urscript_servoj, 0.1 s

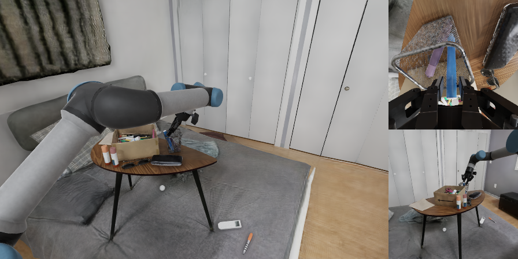R joints -208 -35 43 -78 -59 53, 795 -122 123, -2 58 -81, -100 -6 -2, 25. Camera -145 -395 572, 90 14 -41, 14 -99 -2
servoj([-3.6228, -0.6109, 0.7423, -1.3673, -1.0364, 0.9329])
rq_move(180)

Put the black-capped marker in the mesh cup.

servoj([-3.6275, -0.6108, 0.7102, -1.3348, -1.0381, 0.9281])
rq_move(179)
